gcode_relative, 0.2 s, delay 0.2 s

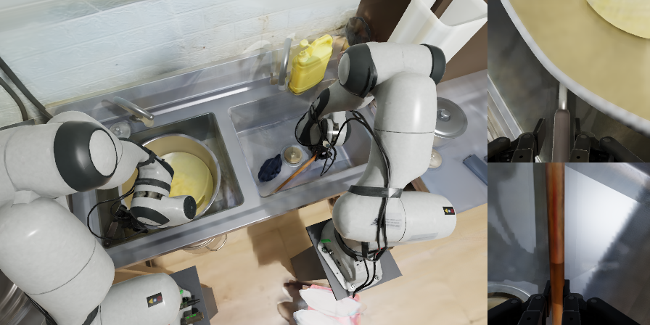R 377 -430 30, -18 6 -98, -92 -37 14, 15. L 306 401 194, 26 77 -58, -56 -37 -74, 36. Camera -31 50 1196, 38 -13 -92, -32 -95 0

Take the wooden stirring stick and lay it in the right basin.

T1 G91 G1 X0.0 Y0.0 Z0.0 A0.0 B0.0 C0.0 S0.4
T2 G91 G1 X-0.3 Y-0.6 Z0.0 A0.0 B0.0 C0.0 S36.4
